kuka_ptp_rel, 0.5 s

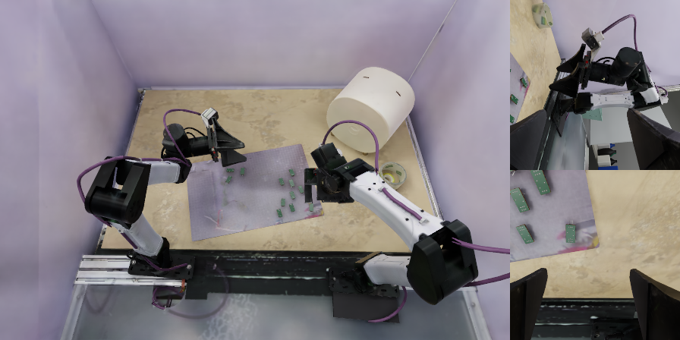R joints 31 76 53 -49 10 25, 223 -186 98, 34 1 -94, 7 -100 1, 86. L joints -10 97 39 61 66 -85, 312 78 212, 25 -97 2, -13 -2 99, 86. Camera -139 -23 915, 48 7 -87, 8 -100 -3

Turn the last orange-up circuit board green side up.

R: PTP_REL {A1 -2.93, A2 -1.24, A3 0.29, A4 -1.77, A5 -0.11, A6 -0.38}
R: GRIP(86.7)
L: PTP_REL {A1 0.01, A2 0.00, A3 -0.07, A4 0.11, A5 0.08, A6 -0.13}
L: GRIP(87.2)
